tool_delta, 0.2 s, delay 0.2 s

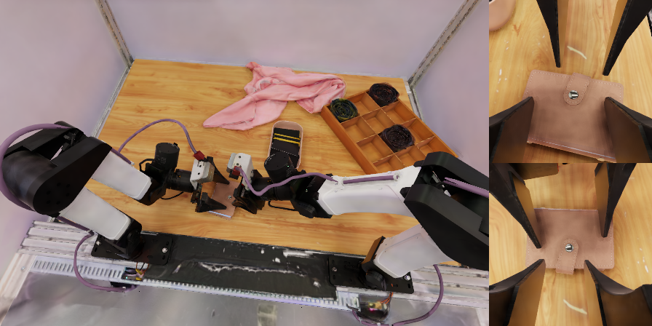R -21 652 276, -83 51 21, 25 1 97, 41. L -57 672 292, 96 27 -7, -8 0 -100, 73. Camera 714, 0 86 50, 100 0 0

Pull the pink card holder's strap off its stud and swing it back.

R506505522498504501499 L470498497504493498499
